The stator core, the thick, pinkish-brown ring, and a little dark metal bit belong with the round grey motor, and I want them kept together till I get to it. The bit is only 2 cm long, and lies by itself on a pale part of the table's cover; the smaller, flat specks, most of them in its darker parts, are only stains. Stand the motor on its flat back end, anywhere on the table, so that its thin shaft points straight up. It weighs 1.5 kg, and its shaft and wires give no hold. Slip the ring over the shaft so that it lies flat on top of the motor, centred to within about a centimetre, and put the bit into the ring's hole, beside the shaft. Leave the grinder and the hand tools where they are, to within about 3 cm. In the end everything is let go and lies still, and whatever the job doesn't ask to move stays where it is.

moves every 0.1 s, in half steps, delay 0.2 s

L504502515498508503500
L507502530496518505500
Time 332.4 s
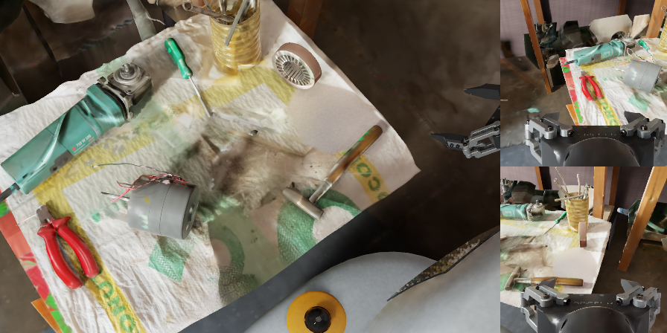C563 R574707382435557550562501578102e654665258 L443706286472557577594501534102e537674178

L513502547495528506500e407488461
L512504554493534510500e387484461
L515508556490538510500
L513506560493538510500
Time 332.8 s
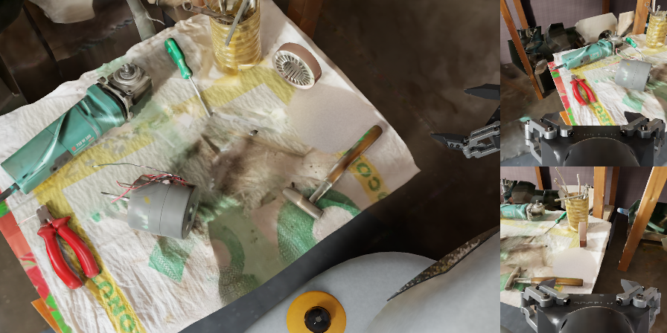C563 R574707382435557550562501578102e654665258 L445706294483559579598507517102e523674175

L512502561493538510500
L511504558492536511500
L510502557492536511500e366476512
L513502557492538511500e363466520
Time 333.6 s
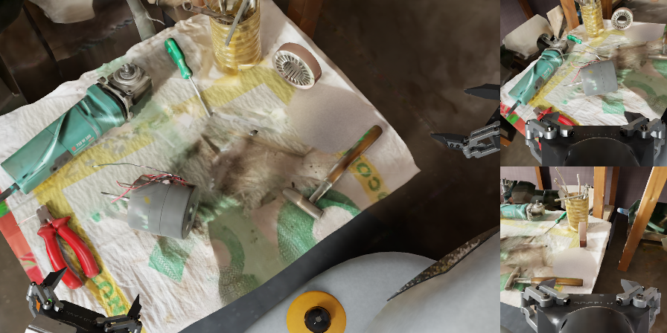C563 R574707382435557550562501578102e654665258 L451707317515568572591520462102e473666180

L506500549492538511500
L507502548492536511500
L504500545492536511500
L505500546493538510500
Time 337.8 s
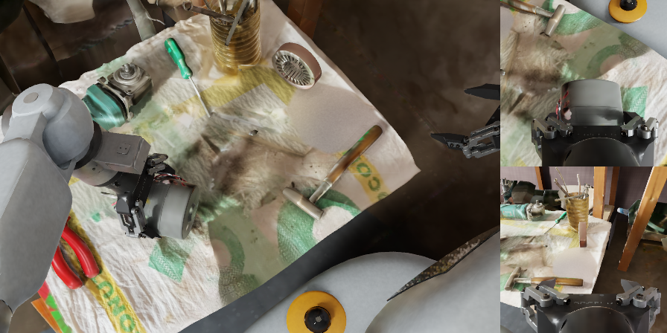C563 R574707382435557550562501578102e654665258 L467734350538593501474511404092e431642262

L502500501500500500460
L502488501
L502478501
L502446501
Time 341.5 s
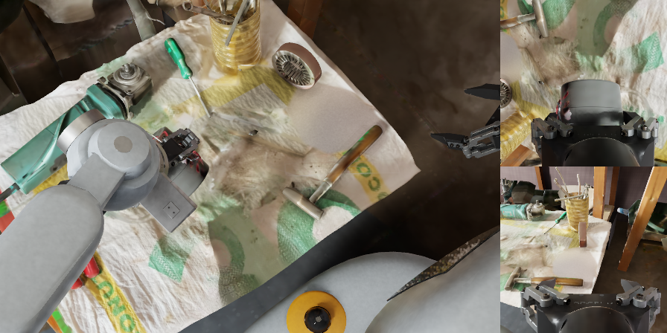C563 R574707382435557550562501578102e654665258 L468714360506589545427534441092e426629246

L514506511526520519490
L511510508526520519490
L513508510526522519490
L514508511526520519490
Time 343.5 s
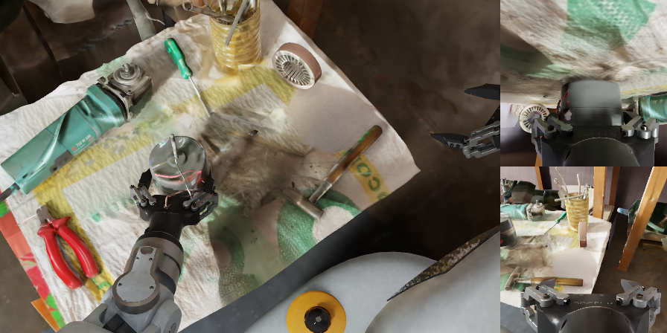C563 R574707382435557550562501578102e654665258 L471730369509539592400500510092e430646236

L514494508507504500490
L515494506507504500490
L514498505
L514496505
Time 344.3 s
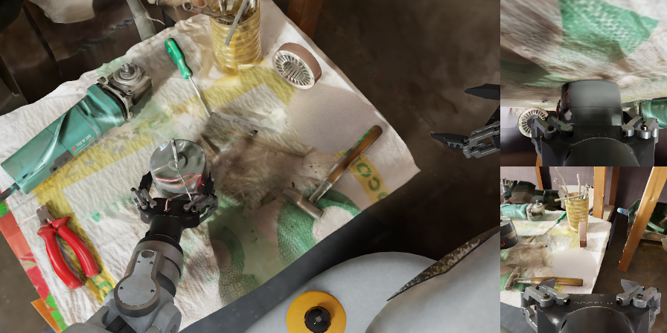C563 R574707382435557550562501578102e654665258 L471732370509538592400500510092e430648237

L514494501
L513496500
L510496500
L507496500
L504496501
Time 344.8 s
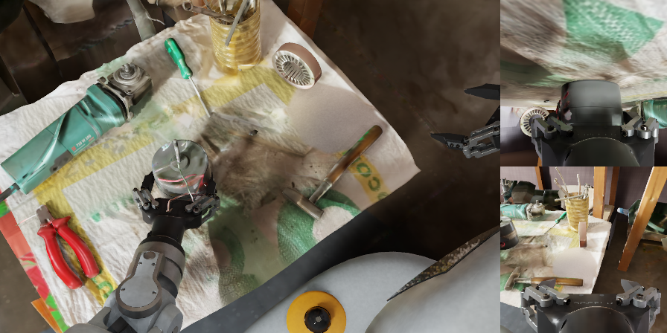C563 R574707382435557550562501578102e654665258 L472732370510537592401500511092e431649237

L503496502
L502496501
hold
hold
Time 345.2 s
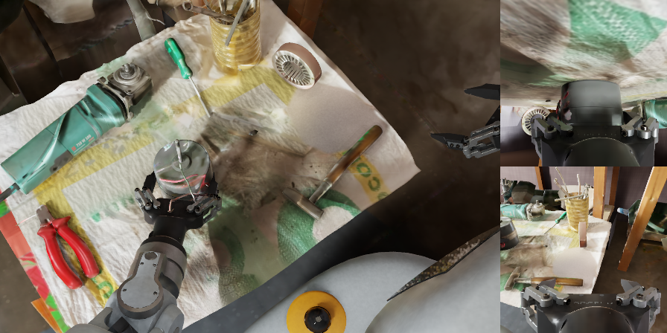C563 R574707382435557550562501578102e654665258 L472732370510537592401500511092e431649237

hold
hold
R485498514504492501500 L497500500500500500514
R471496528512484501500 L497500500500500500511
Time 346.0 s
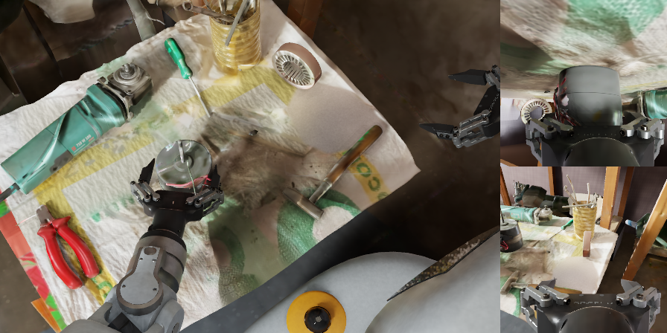C563 R567705389428551546550493586102e659668271 L473729371510535593401500511101e430648237

R455498544516472499500 L494504465
R466498539513478500500 L496506469
R464502538511478498500 L494498458
R453502543514470498500 L491486441
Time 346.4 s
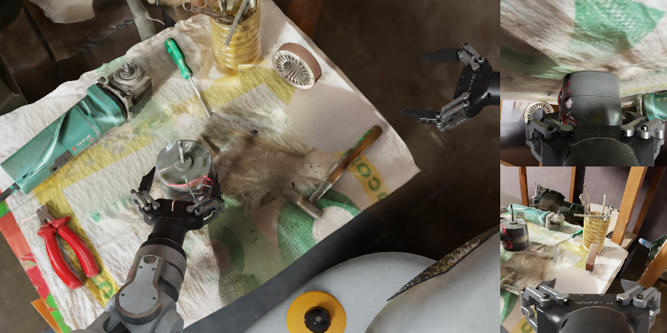C563 R560705396421548539536485592102e663671288 L473728367510535593401500511101e430646233

R468500533511480498500 L492494454496498499500
R470504533509480494500 L495490459492492494500
R458506536512470494500 L490480450488486489500
R453502550516464492500 L482472447485480484500
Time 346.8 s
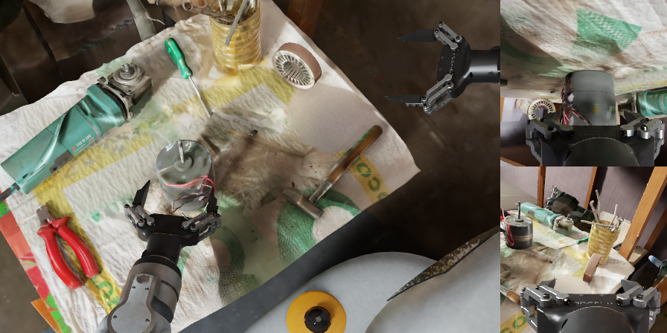C563 R552706401416547529520478595102e664671305 L471724359509537593400502509101e430642225

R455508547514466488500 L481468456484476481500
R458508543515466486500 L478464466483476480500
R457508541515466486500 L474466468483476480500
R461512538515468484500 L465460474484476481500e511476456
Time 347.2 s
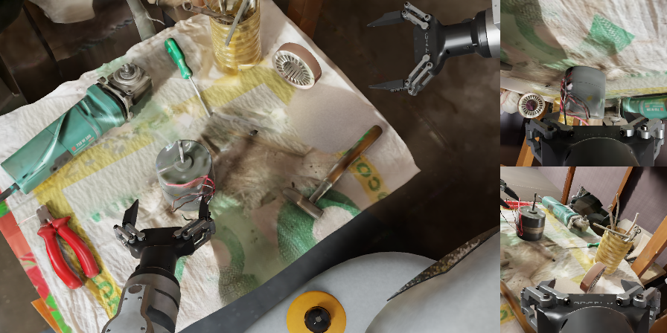C563 R543706409415551512493467594102e661668327 L467718350500547589402515492101e431635216

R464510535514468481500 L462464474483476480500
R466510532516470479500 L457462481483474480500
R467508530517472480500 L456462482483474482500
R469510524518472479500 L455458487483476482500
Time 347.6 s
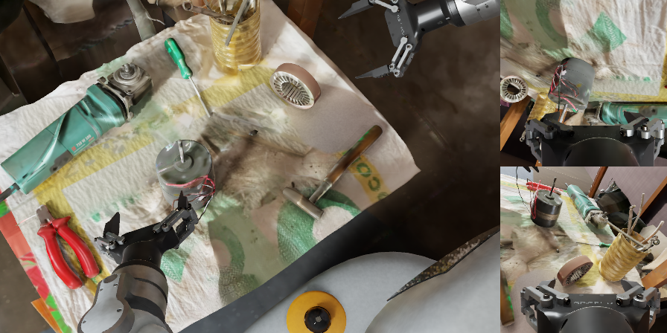C563 R536710415421562498467460586102e654665346 L460710345492558581408528471101e432630208

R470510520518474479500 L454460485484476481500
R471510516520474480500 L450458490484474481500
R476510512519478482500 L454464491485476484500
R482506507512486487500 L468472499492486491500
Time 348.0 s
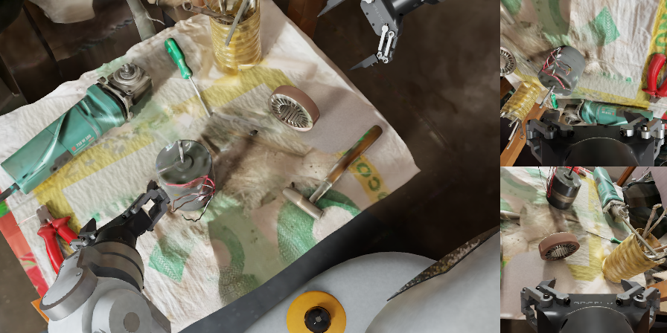C563 R531713419433574493445457572102e645665357 L451703342488569572420536451101e433626206

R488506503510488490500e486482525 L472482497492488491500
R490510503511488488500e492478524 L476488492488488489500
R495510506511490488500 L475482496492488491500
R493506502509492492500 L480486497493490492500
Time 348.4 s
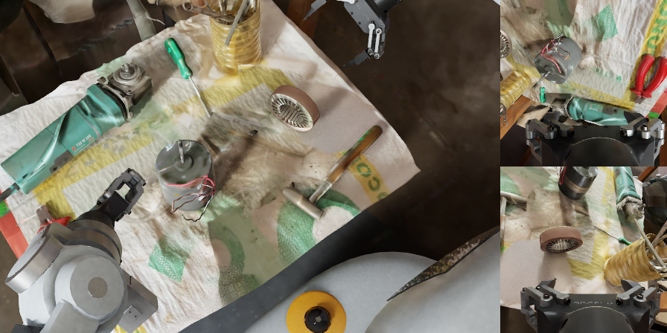C563 R529715420441580494435457562102e640663362 L446697341486574566429539441101e433625206

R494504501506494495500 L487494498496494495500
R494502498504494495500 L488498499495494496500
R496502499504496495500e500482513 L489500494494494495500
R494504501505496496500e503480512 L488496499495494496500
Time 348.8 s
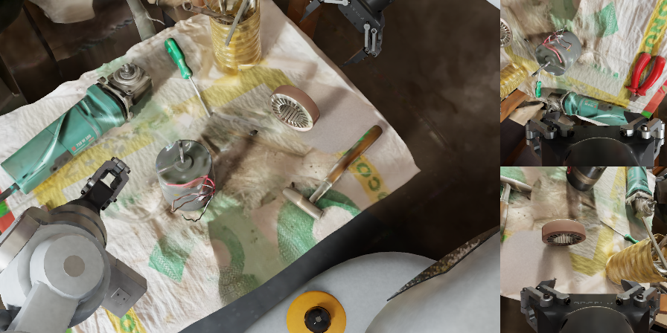C563 R528717420445583496430457557102e638661365 L444694341486577562434539436101e432624207

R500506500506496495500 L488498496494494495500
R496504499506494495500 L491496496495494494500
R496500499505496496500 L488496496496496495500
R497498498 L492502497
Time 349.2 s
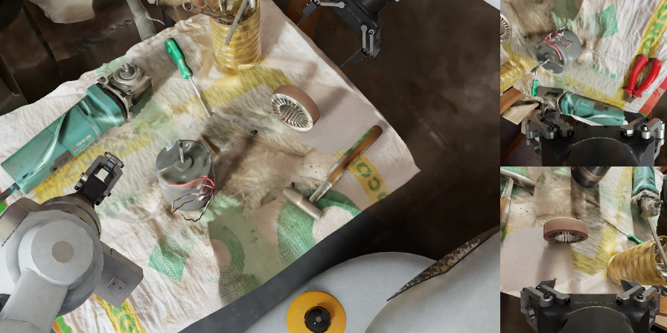C563 R528718421448585497427457554102e638659366 L442693341486579560438540433101e432624208

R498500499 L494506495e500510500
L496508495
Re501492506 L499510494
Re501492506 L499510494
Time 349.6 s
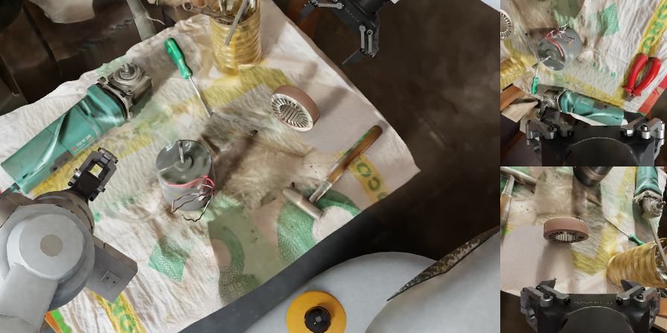C563 R527717420448586498427457553102e638659366 L442692341486579560438541432101e432624208

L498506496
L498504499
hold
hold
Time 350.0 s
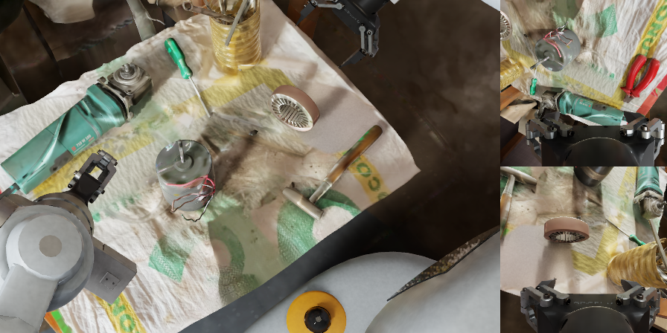C563 R527718420449586498426457552102e638659367 L441693341486580559439540432101e432625208

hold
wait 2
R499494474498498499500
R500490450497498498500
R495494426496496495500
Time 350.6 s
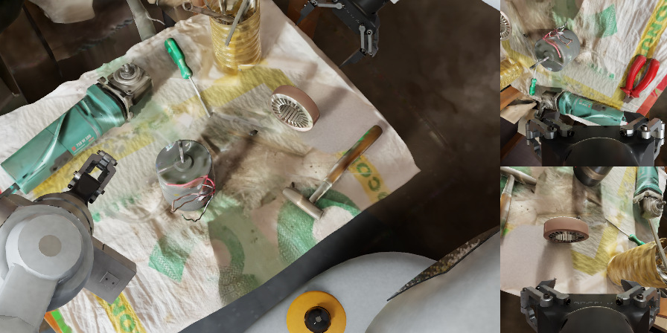C563 R527717420449586498427457553102e639658366 L441693341486580559439540432101e432625208

R491502421496494495500
R489504432498494496500
R485526444498496496500
R477542448498496496500e489508502
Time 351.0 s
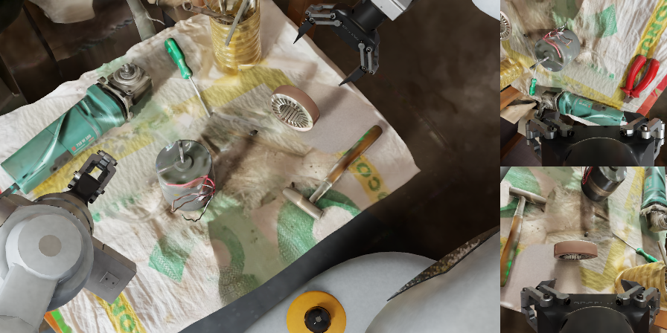C563 R526716407451587495425461553102e641658365 L441693341486580559439540432101e432625208

R476540455495496496500e486506505
R479538472498496496500
R476536489
R477540488
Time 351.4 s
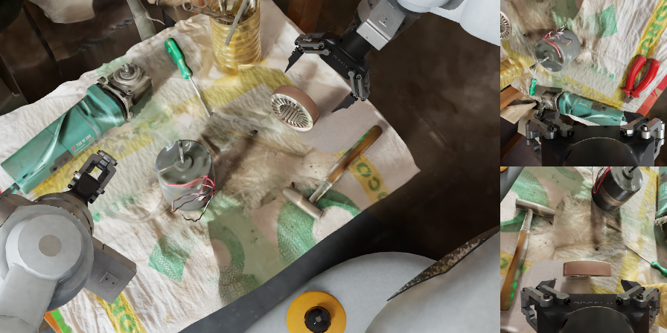C563 R522724400454588493423463552102e639660365 L441693341486580559439540432101e432625208

R486528492
R490524493
R491522496
R490522493
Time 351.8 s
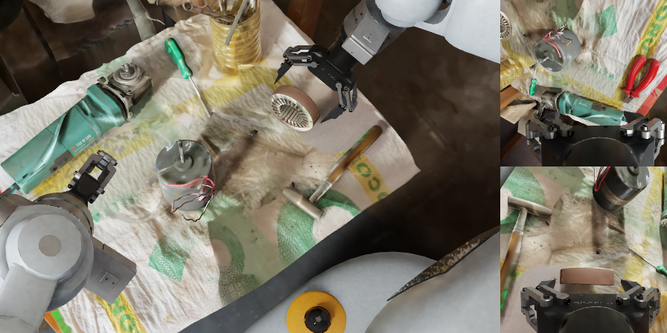C563 R518729399454588493423463552102e636663365 L441693341486580559439540432101e432625208

R492518494
R494516495
R495510496
R495510496
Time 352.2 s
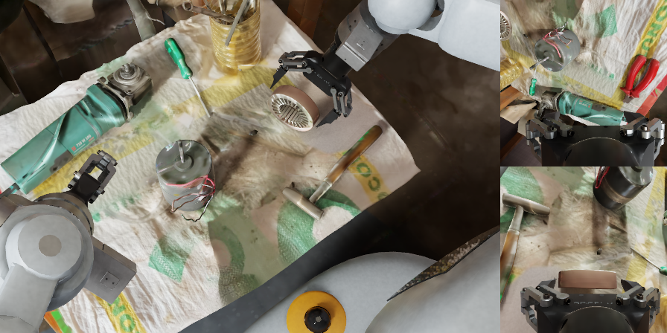C563 R517732398454588493423463552102e634664365 L441693341486580559439540432101e432625208

R495512496
R494514495
R496510495
R498506496498498499460
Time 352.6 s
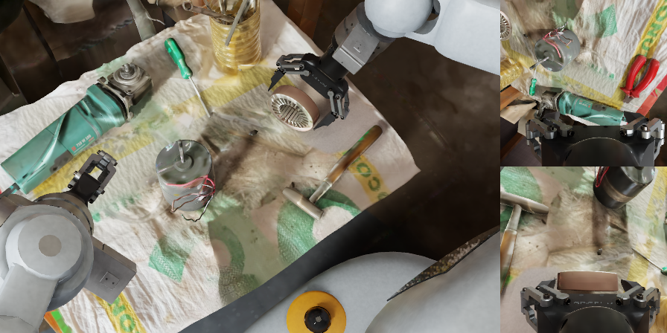C563 R516734398454588493423463552102e633665365 L441693341486580559439540432101e432625208

R500504497500498500460
R498502499500498500460
R500502497500498500460
R500502497500500500460
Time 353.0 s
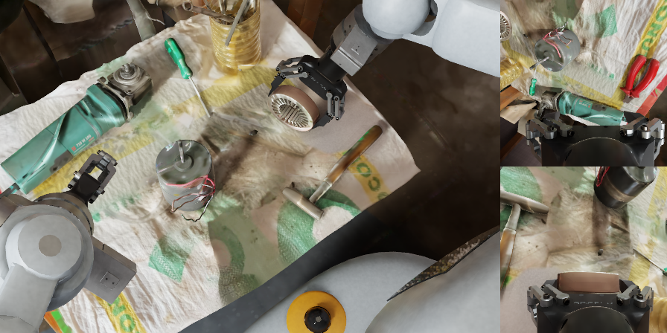C563 R516735398454588493422464551091e633665365 L441693341486580559439540432101e432625208

R500502497500500500460
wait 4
R500490497502498501490
R500478497504496501490
R497460498513492500490
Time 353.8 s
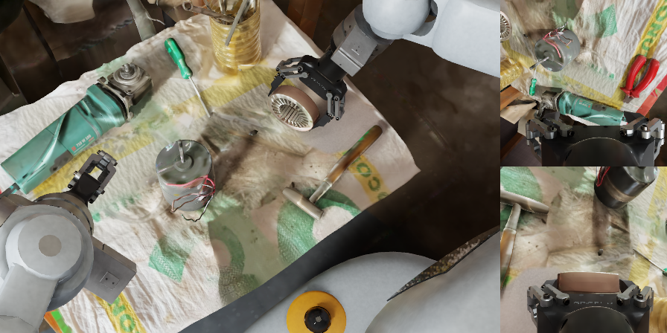C563 R516735398454588493422463551091e633665365 L441693341486580559439540432101e432625208

R490446503520488503490
R480434503531482506490
R480436500535480506490
R474436491535478506490
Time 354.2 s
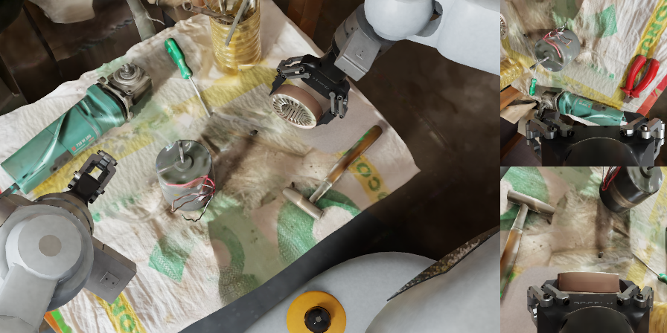C563 R516729397455589501418459539091e635663366 L441693341486580559439540432101e432625208

R471438488536478505490
R465440486535478506490
R462440484535478506490
R462442484535478504490
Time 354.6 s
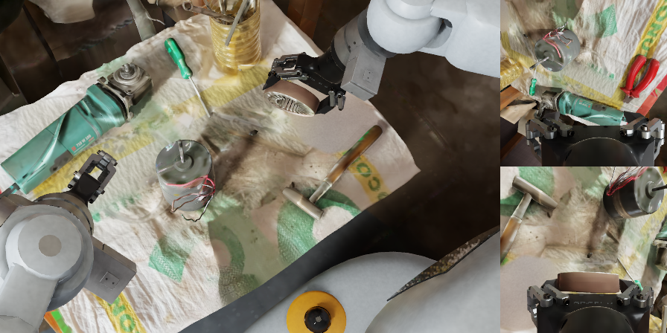C563 R512720395453587516415450516091e637660367 L441693341486580559439540432101e432625208

R458444479534478505490
R452446477535478506490
R452448474535478506490
R450450470534476505490
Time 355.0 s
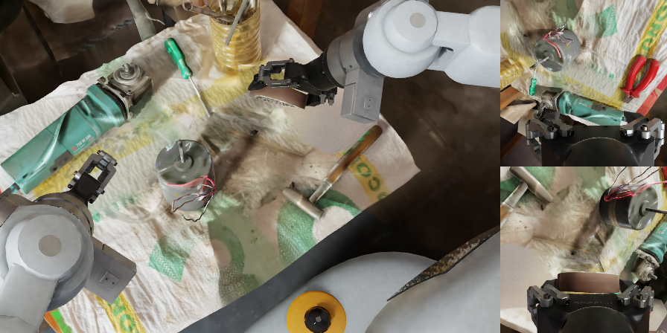C563 R506712392449581529414449491091e635660368 L441693341486580559439540432101e432625208

R450452470535478504490e470520503
R447454471535478504490e467524500
R445458467534478505490
R448464466534478505490
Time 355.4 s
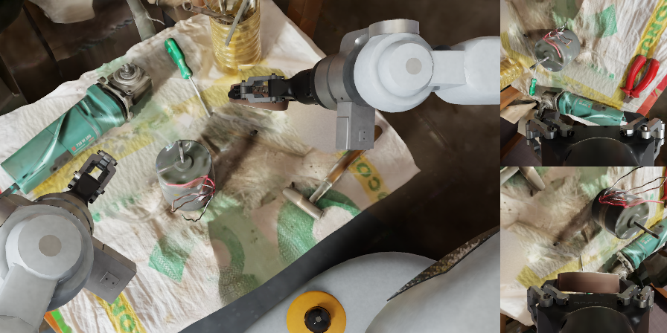C563 R497705387442571540418454465091e630663368 L441693341486580559439540432101e432625208

R447464468534478505490
R444466465534478505490
R444468468534478505490
R445474467534478505490
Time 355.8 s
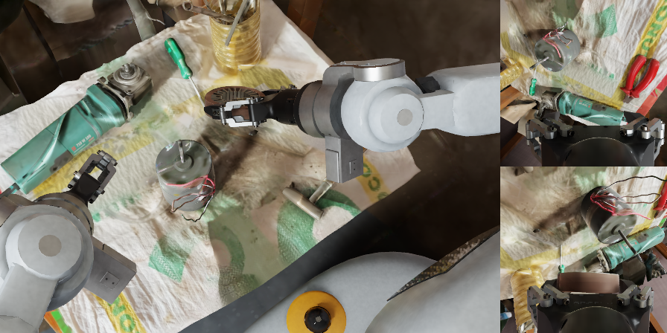C563 R487700381435560547426464444091e624667369 L441693341486580559439540432101e432625208

R447478471535478504490
R449482472533480502490
R452484477530482503490
R467486488522488504490e484510498
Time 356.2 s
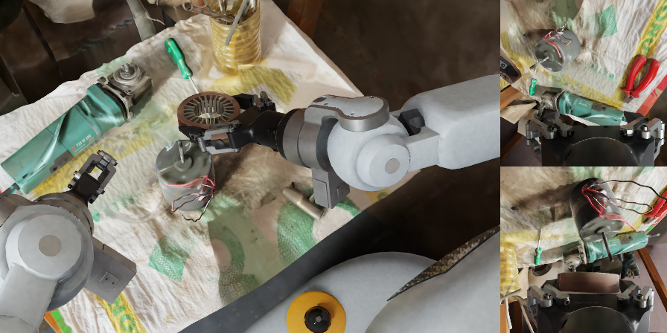C563 R477698374427547549436479426091e618669369 L441693341486580559439540432101e432625208

R474488491518490503490e490508497
R476490492518490503490
R474490491515490504490
R479488494513494502490
